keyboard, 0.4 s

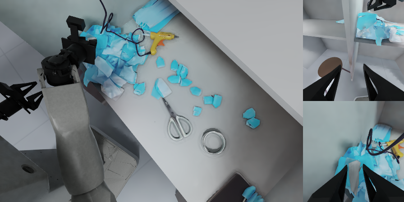R -224 522 360, 12 55 83, 97 12 -22, 40. L -456 632 218, 58 33 74, 79 0 -62, 57. Base. Camera 651, 0 97 25, 100 0 0

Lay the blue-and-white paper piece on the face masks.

R> d27 r2 s50 i1 e1 z16
